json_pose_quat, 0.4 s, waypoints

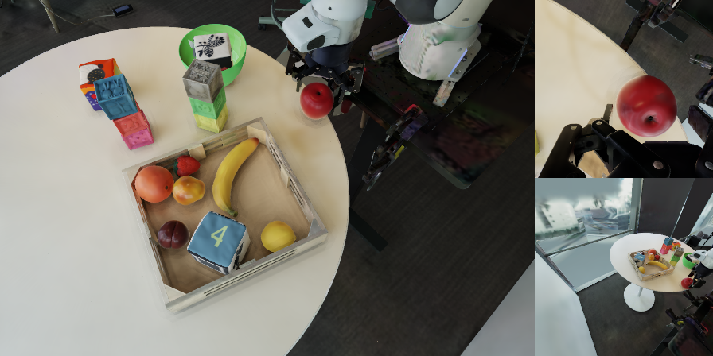R 333 -69 62, 2 -1 -100, -51 86 -2, 88. Camera 747 234 648, -30 -34 -89, -75 66 0
{"arm": {"position": [0.333, -0.069, 0.062], "rotation": [0.008, -0.266, 0.964, -0.007], "gripper": 0.088}}

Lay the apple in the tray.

{"arm": {"position": [0.337, -0.070, 0.031], "rotation": [0.001, -0.262, 0.965, 0.000]}}
